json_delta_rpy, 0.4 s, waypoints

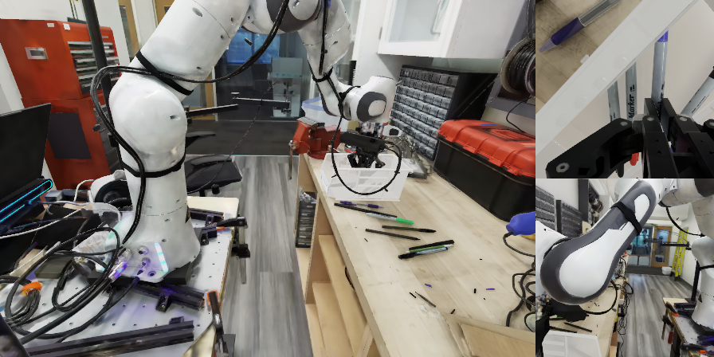R 577 338 49, -2 -2 -100, -67 74 0, 10. Camera 209 -485 469, 3 89 -45, 100 -2 2

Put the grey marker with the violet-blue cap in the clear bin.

{"arm": {"position": {"x": 6.8, "y": 0.0, "z": -16.2}, "rotation": {"roll": 1.3, "pitch": -0.9, "yaw": 1.7}, "grip": 0.00}}
